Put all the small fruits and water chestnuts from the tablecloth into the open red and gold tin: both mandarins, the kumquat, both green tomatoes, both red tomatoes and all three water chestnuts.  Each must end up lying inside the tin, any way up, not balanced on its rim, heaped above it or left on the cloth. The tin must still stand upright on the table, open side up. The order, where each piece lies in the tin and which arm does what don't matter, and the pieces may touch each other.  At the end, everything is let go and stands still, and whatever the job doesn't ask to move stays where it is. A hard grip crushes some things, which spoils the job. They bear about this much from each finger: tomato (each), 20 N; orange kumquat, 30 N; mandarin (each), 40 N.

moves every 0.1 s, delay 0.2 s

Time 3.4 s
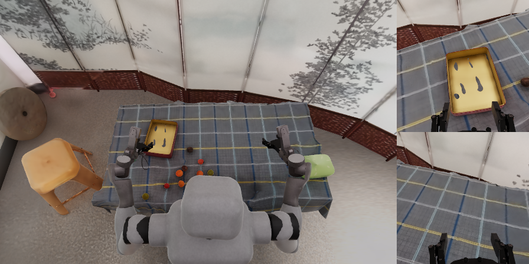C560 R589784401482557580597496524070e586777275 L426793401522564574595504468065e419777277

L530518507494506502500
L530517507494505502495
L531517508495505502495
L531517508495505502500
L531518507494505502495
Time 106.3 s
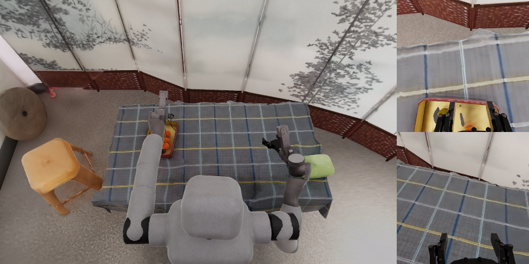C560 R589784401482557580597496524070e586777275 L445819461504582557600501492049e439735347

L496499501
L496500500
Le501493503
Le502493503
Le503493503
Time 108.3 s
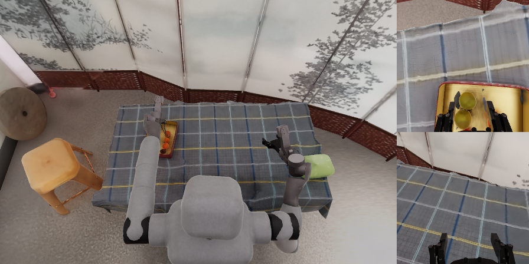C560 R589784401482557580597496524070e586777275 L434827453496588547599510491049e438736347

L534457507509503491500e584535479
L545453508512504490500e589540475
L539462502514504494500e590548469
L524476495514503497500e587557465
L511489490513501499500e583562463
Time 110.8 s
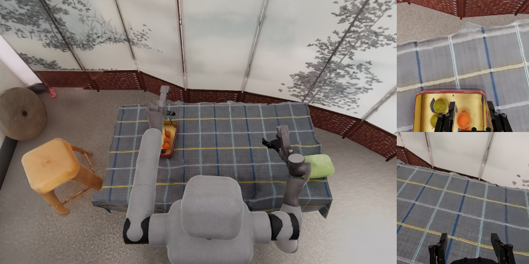C560 R589784401482557580597496524070e586777275 L450811457510588546599497486049e440730349

L494499501e506478506
L493499501e511477506
L493499501e516476507
L493499501e521477506
L492499501e521478506
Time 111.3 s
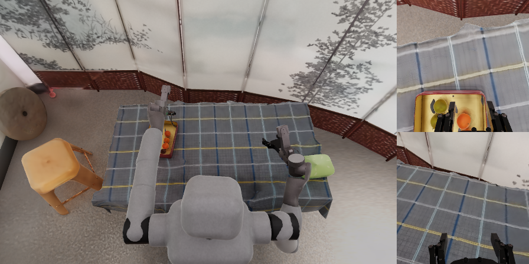C560 R589784401482557580597496524070e586777275 L451811458510588547599497485049e440728350

L493500500e521481505
L495500500e521483505
L497500500e521484504
L498500500e520486504
L498500500e520487504
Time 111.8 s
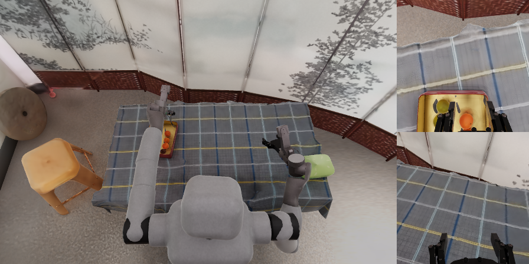C560 R589784401482557580597496524070e586777275 L449811458508588547599498485049e440726350

L498500500e519488503
L497500500e518490503
L497499501e517491502
L497499501e516493502
L497498501e514494502
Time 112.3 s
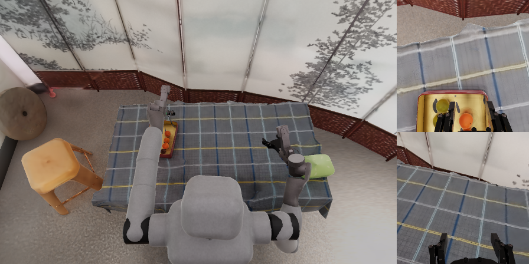C560 R589784401482557580597496524070e586777275 L449811457509588546599498485049e442725351

L497498502e513494502
L497498502e512495501
L497498501e510496501
L498498502
L498498501
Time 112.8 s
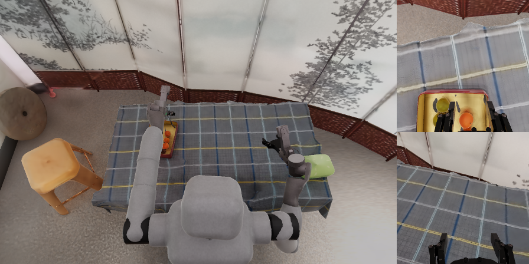C560 R589784401482557580597496524070e586777275 L448811458508588547599499485049e443724351

L502499501e506497501
L502500500e506498500
hold
hold
L502499500
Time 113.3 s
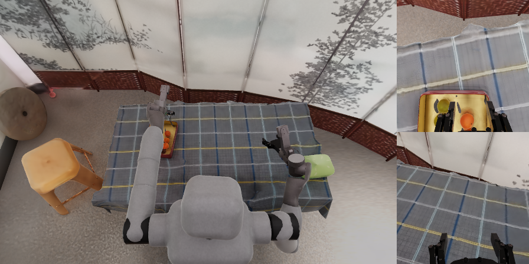C560 R589784401482557580597496524070e586777275 L448811458507588547599500485049e444724351

L502499500
L502499501
hold
hold
hold
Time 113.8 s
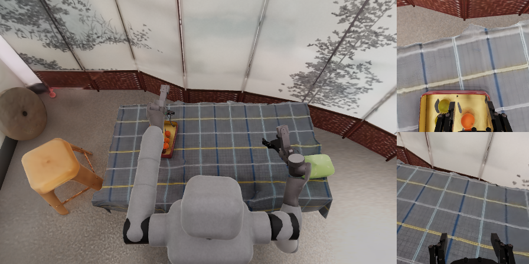C560 R589784401482557580597496524070e586777275 L448810458508588547599499486049e445724351

hold
L500500504502500500500
L500500510504499500500
L500500514507498501500e502523494
L500502516508497501500
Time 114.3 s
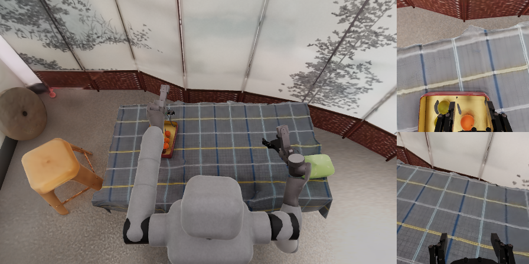C560 R589784401482557580597496524070e586777275 L448810461507586551599500487049e445726350

L501502514508497500500
L500501514508497500500
L500500513508497500500
L500501511508497500500
L500501509509497501500
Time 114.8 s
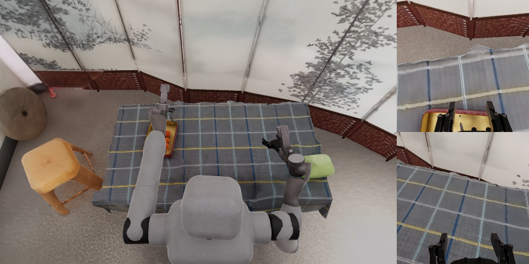C560 R589784401482557580597496524070e586777275 L448810468503576564600502492049e447735347

L501501506509497501500
L502502499507498500500
L500503493505499500500
L505503486
L511503481
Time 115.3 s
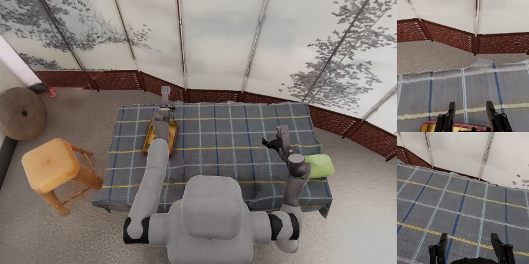C560 R589784401482557580597496524070e586777275 L448810469500568573600504496049e449749340

L518504476
L520505472e502533470
L514504480e496522479
L512504479499505502500
L514503474498508502500
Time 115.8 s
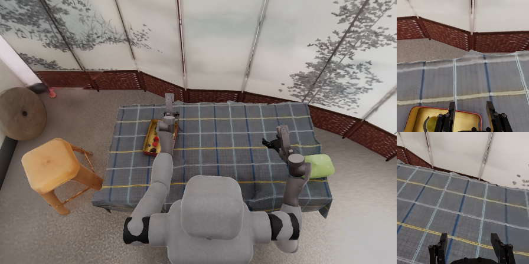C560 R589784401482557580597496524070e586777275 L457812458501568573600503495049e450763329

L518505471498509502500
L517506471498509502500e482516479
L518505470498510502500e478514480
L516505470498510503500
L519505470497510502500
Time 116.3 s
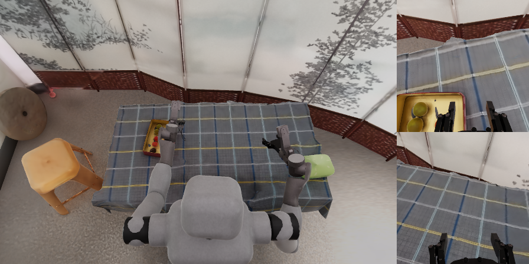C560 R589784401482557580597496524070e586777275 L465814444511571570598505480049e445770319

L519505470497510502500
L518504471498510502500
L518505470498510502505
L519505470497510502505
L519505471497510502500e482502489
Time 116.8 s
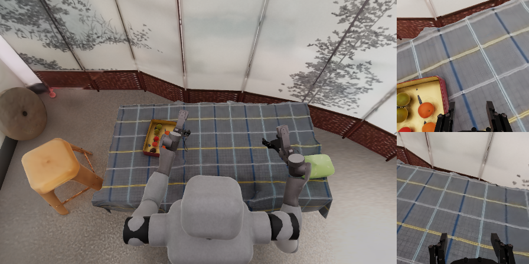C560 R589784401482557580597496524070e586777275 L476816427522575562592506460052e437775311

L518505471498510501500e481501490
L517506470498510502500
L519506469497510502500
L520504469497510502500
L519504469498510502500
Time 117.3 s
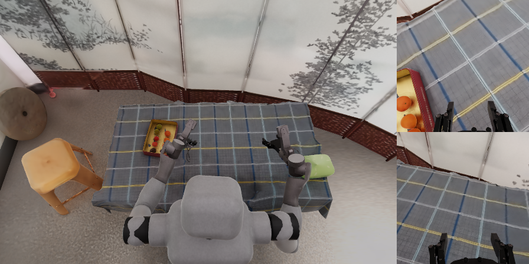C560 R589784401482557580597496524070e586777275 L485819414530578555584506446053e431776306

L519505470498510501500
L519506470497510501500
L519506470497510502500
L519505470497510502500
L520505470497510502500
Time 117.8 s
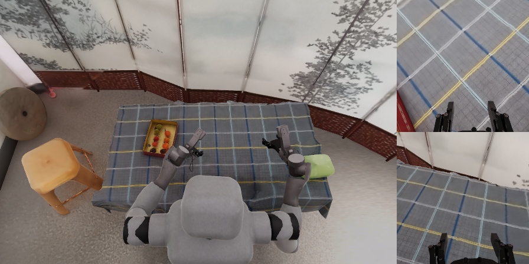C560 R589784401482557580597496524070e586777275 L496821397537582544572505431053e426776303

L520505470498510502500
L519504470498510501500
L518505470497510501500
L518506470497510502500
L519507471498510502500
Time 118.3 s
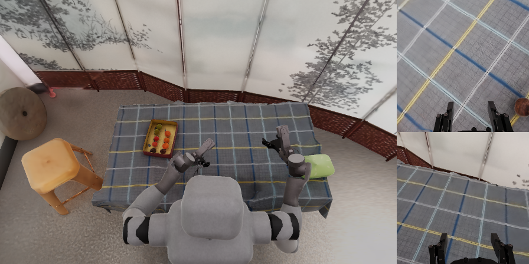C560 R589784401482557580597496524070e586777275 L506824382542585533558502419053e423775303

L519508471498510502500
L510505483498506501500e495496506
L509506487499504501500e497498503
L508509487500503501500
L511510482499504500500
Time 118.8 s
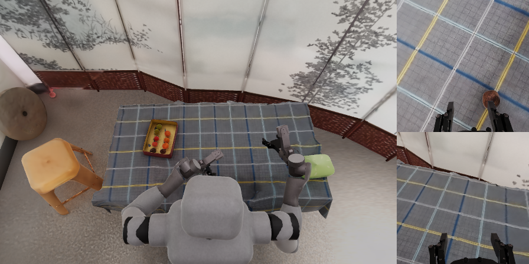C560 R589784401482557580597496524070e586777275 L513827371544586525548501412053e422775304

L506506489
L505506493
L505507493
L506508491
L504507493
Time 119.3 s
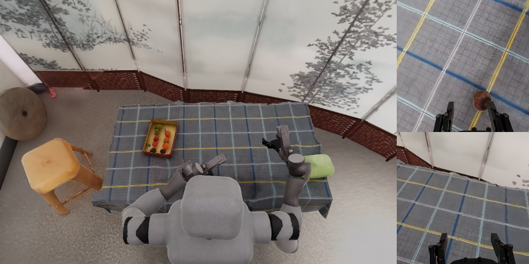C560 R589784401482557580597496524070e586777275 L516831366544586523546500411053e423775302

L504506494
L503505494
L504505494
L504505494
L503503496e499499502
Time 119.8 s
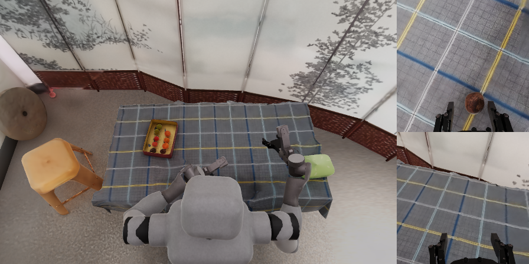C560 R589784401482557580597496524070e586777275 L518833363544587523546500411053e424776300

L501501498e498498503
L498500501
L498500501
hold
hold
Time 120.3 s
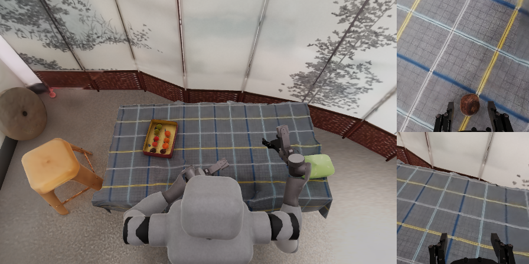C560 R589784401482557580597496524070e586777275 L519834362545586523546500411053e424776300

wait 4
L499508500
L499517500
L498525499
L499527498
L500519498499500501494
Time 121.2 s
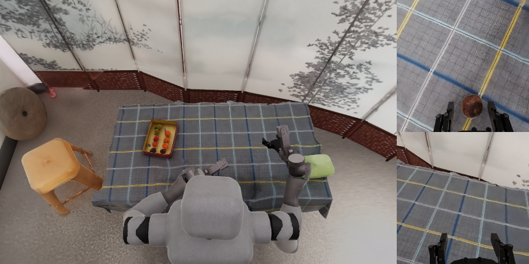C560 R589784401482557580597496524070e586777275 L518839363545586524546501411053e424776300

L501512498499500500494
L502505499500500500488
L501503499500500500488
L502501499500500500488
L501501499499500500488
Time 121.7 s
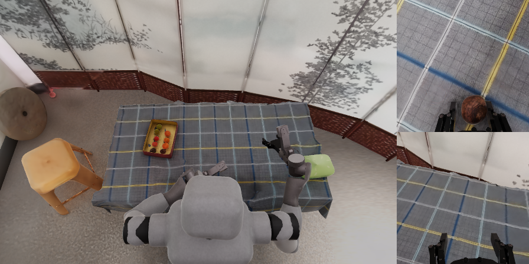C560 R589784401482557580597496524070e586777275 L518845363544587524546501411039e425777299

L501501499500500500488
L501502499500500500494
L501500499500500500494
L501498499500500500494
L500486499499500500504
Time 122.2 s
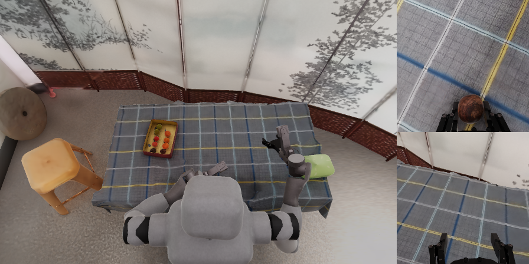C560 R589784401482557580597496524070e586777275 L518845363544587524546501411037e425777300

L500475499
L495460507
L488452513
L491468513
L497487507
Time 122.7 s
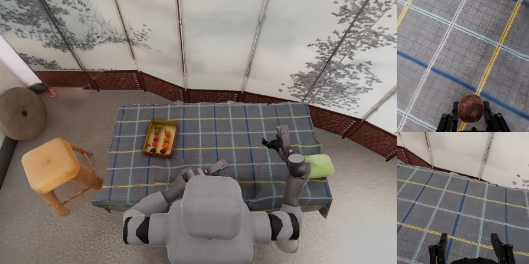C560 R589784401482557580597496524070e586777275 L516832363543587522545499411037e423776301

hold
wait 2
L493498507501497499500
L487497515501494499500
L480496524502491499500
L477496528502490499500
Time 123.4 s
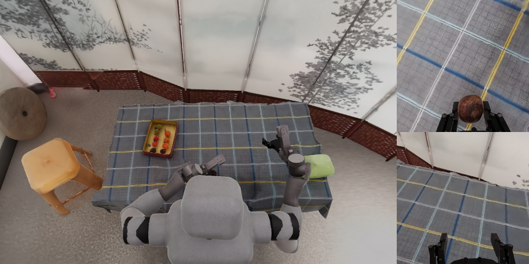C560 R589784401482557580597496524070e586777275 L513828368544586525549501413037e421775302

L475498528502490499500
L475499529502490498500
L475500529502490498500
L475500528502490499500
L476500528502490499500
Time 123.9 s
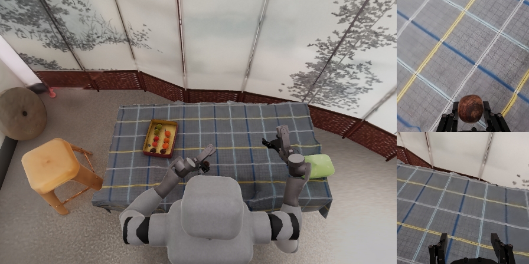C560 R589784401482557580597496524070e586777275 L501827384540584537564503424037e421775300

L476500528502489499500
L477499528502490498500
L478499528502490498500e500498506
L476499529502490499500e501498508
L476499529502490499500
